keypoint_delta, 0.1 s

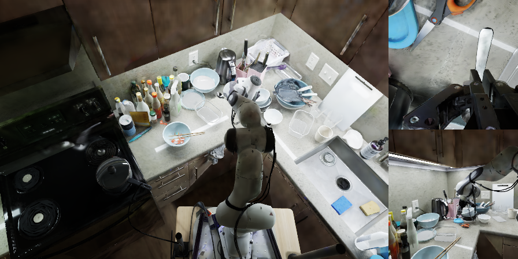R 253 1336 1056, -24 92 29, -62 8 -78, 11. Camera 1456, 0 85 53, 100 0 0

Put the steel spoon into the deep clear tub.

R526482456510507484520504505
